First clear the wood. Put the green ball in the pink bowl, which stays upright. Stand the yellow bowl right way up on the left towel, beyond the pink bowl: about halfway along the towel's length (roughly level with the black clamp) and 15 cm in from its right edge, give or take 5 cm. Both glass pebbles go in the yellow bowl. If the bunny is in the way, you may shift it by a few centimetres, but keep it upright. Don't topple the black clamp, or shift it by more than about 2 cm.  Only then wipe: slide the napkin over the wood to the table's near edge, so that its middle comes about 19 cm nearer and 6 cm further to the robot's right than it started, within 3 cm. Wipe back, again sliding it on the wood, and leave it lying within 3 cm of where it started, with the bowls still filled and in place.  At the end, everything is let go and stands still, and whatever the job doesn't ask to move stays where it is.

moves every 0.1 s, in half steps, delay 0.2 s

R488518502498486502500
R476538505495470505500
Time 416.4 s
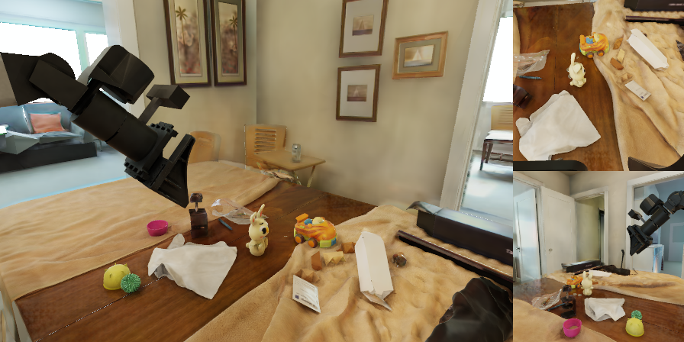C517 R466552372556567548565501424073

R465556507491458506495
R456574507490450510495
R454580507488446511494
R455578509489444508500
R455574511489444506500
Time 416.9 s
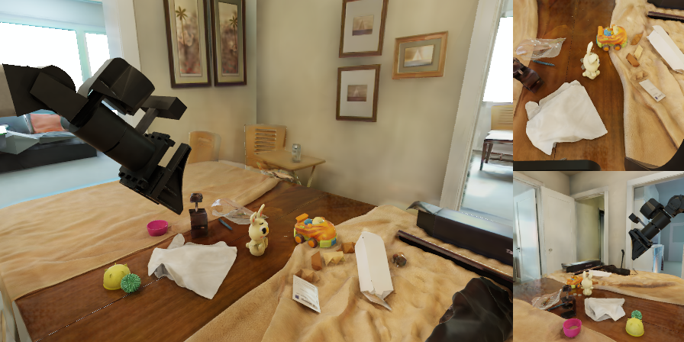C517 R462558373546570555577500436066

R455572511489444506500
R455572509489444506494
R453578509489442506494
R451586510485442509495
R451590510485442509500
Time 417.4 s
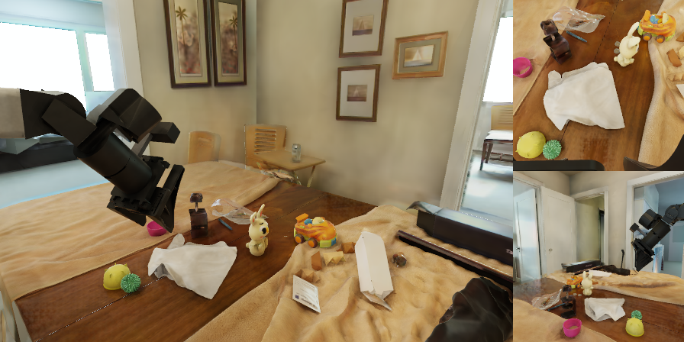C517 R456568374526574562593498463059

R447590511484442509500
R443590509483442507500
R442588507483442507500
R444590503483442507500
R447586500483446507500
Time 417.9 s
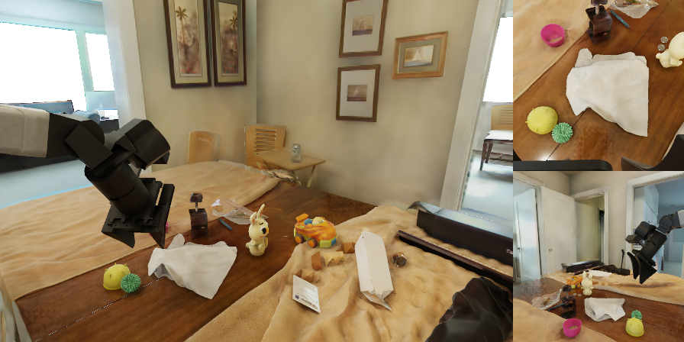C517 R449579377506579561600497494058

R448580496485452507500
R452570495487458507500
R462554491489470506500
R468548492489476506500
R470546492489478508500
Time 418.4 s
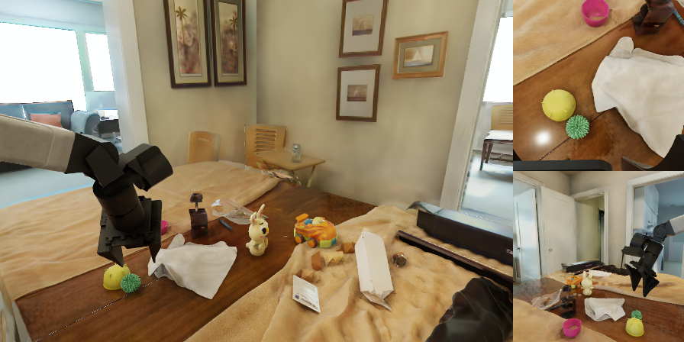C517 R443589378490583555597497522058

R467550490489480508500
R467550488489480508500
R465548489489482508500
R470546492489482508500
R470546492489482508500
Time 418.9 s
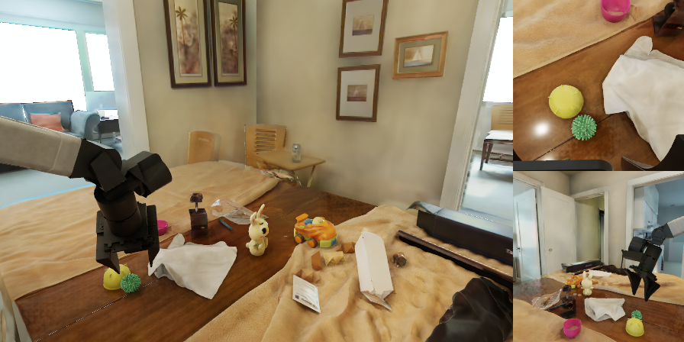C517 R441592379486584552594496533058

R476542491492486510500
R478536490492490510500
R480532490494494509500
R480530490494496509500
R480528490494496509500
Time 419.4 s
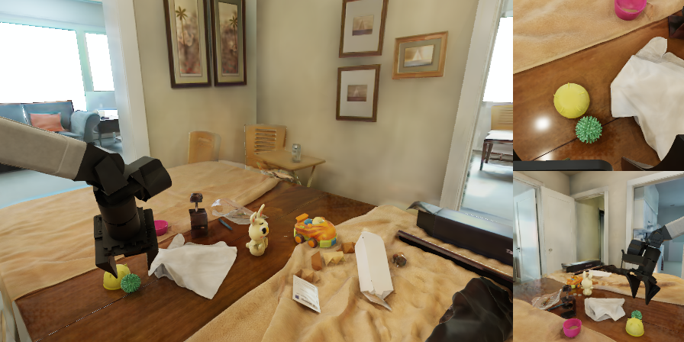C517 R439595379483585550592496539058

R480528490494496509500
R482524491493496507500
R489516494495496505500
R495506497
hold
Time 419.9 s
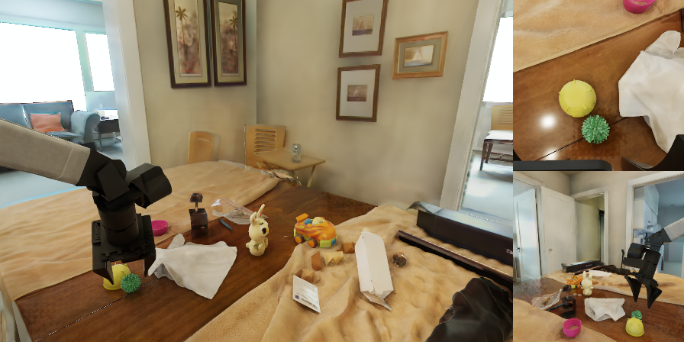C517 R437598378479586547592500540058

hold
hold
R496512509500502500500
R494524520502502500500
R492538530
R497542535
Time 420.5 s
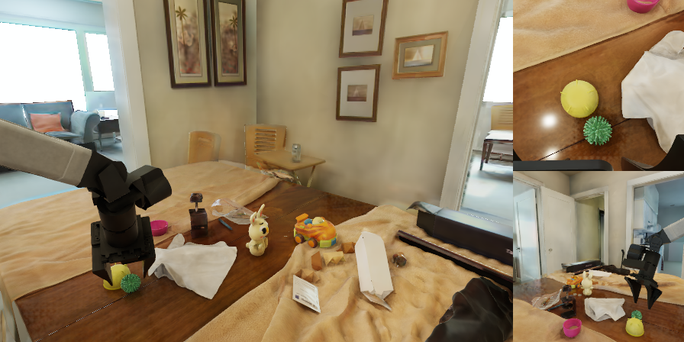C517 R436599379478586547591501542058

R500542539503506495500
R504538540505506495500
R508524529505508493500
R514512520503508493500
R516502511503508493464
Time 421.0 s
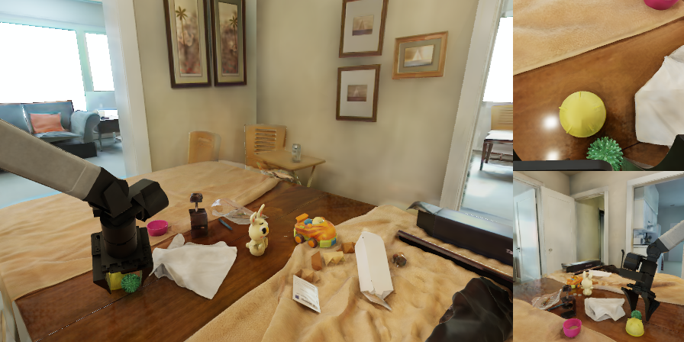C517 R433608383475585546590502544058

R516500507501508494464
R513502504499508494477
R513502502499506494500
R513502502499506494500
R513502502499504494500
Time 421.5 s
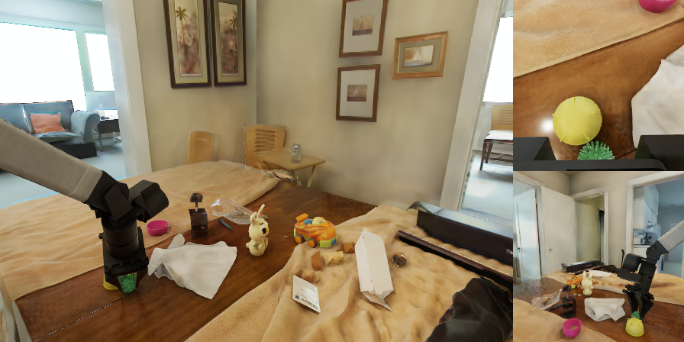C517 R433609385476585548590501543026

R511464506501504496506
R512426508
R525414532499508494500
R527410554500514498500
R521428555496516501500
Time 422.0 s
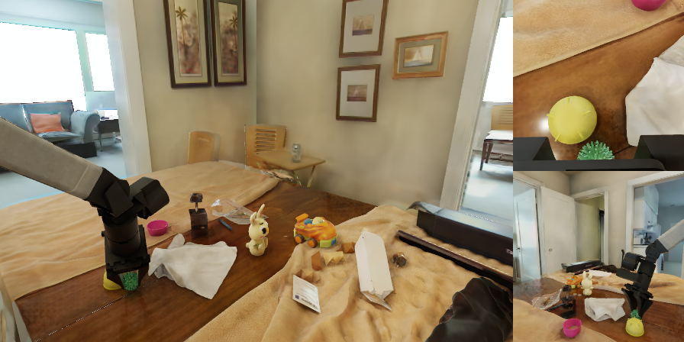C517 R435606386480586547592499540026

R506458552487520509500
R495476548482524512500
R493476556484528511500
R492474540488524511500
R484472542490526510500
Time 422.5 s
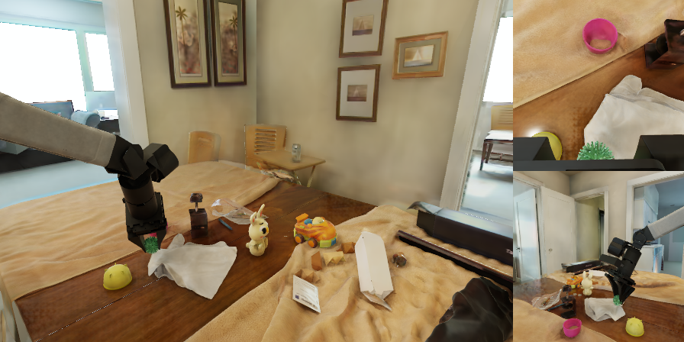C517 R442594402489586551595494531026

R474472546490528510500
R465472560490530510500
R466476545492526510500
R465482542494528511500
R464486542494532511500
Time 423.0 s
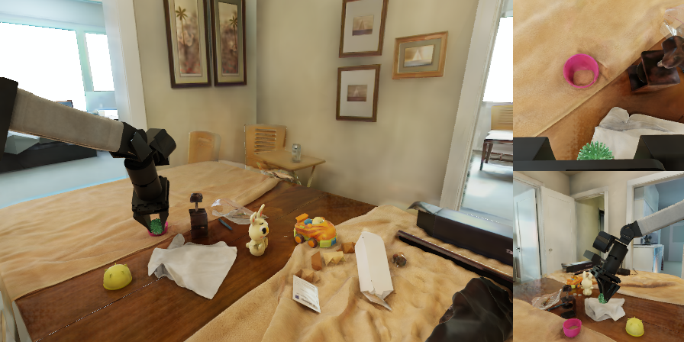C517 R439590417496586551598494516026

R460488557496534511500
R463490548496528509500
R465496550500526508500
R476502552501528506500
R481504557503528505500
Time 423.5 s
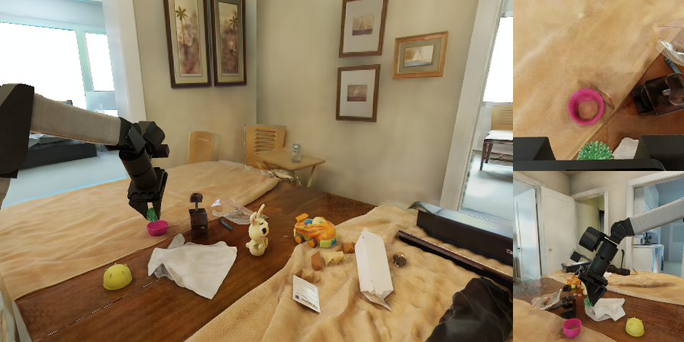C517 R433588429502585552600497500026

R483502556505524505500
R487494545505518505500
R493496534507512503500
R497500527507510503500
R496508523505506503500
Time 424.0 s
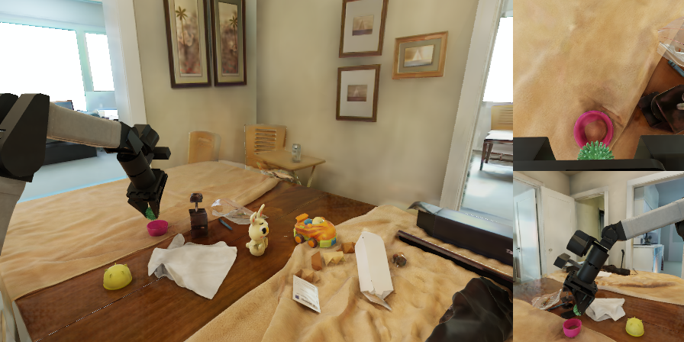C517 R429592437509585552599498486026

R494512520503504504500
R493514518
R491512516
R493510516503502504500
R491508516
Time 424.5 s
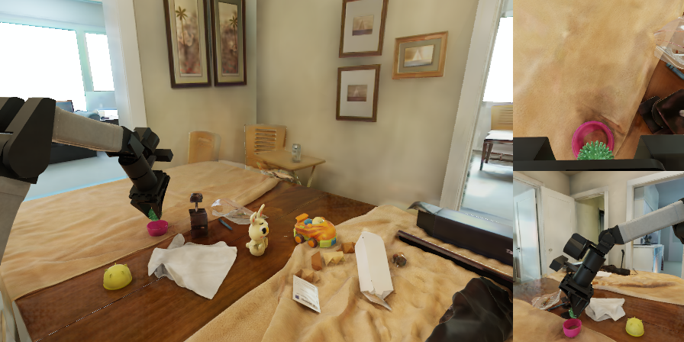C517 R429594441512584553598498482026

R493504514
R491504508
R493504504
R493502504
R492502502
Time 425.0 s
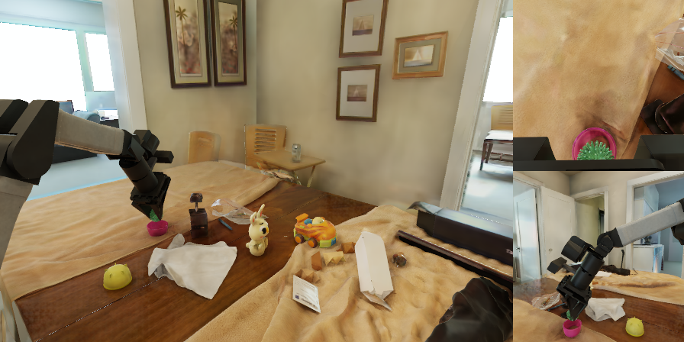C517 R429596443513583554598498480026

R492502502
R492502502
R492498502
R494494501
R496492501
